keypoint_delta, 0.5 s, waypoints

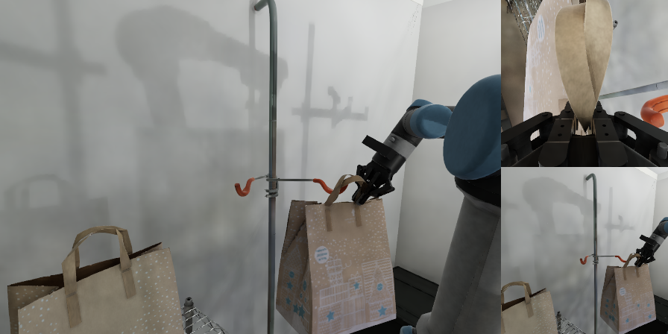R 317 228 815, -50 86 9, -38 -31 87, 10. Camera 596, 0 17 98, 100 -1 0

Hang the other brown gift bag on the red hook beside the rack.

R411504496504500513513507497
